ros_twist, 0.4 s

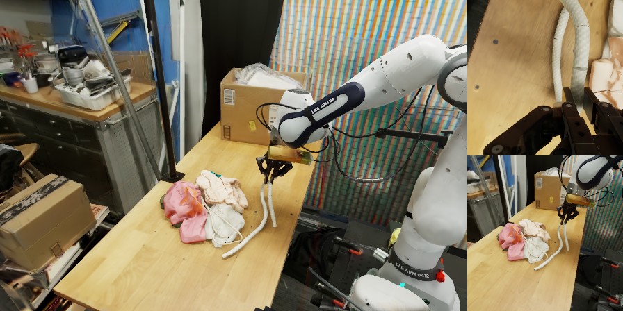R 491 -32 122, 19 13 -97, 80 56 23, 12. Camera 125 773 784, 46 -71 -54, -84 -54 0

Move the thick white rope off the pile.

twist: {linear: {x: -0.012, y: -0.070, z: -0.083}, angular: {x: 0.17, y: -0.27, z: -0.05}}
gripper: {position: 0.000}
